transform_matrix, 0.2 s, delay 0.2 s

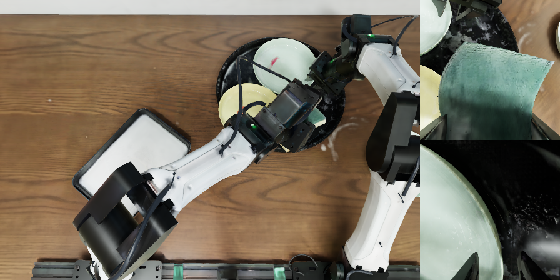R 504 -244 30, 22 23 -95, -60 -73 -32, 30. L 335 -159 136, 40 -58 -71, -67 -71 20, 54. Camera 64 36 789, 33 1 -94, 1 -100 -1
right matrix: 0.767 -0.603 0.221 0.504 -0.642 -0.732 0.229 -0.244 0.024 -0.317 -0.948 0.030; gripper: 0.030
left matrix: 0.622 -0.672 0.401 0.335 -0.399 -0.713 -0.576 -0.159 0.674 0.198 -0.712 0.136; gripper: 0.054

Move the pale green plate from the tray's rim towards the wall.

right matrix: 0.767 -0.607 0.209 0.500 -0.642 -0.732 0.229 -0.244 0.014 -0.310 -0.951 0.025; gripper: 0.031
left matrix: 0.623 -0.672 0.401 0.335 -0.399 -0.713 -0.576 -0.159 0.673 0.199 -0.712 0.135; gripper: 0.044
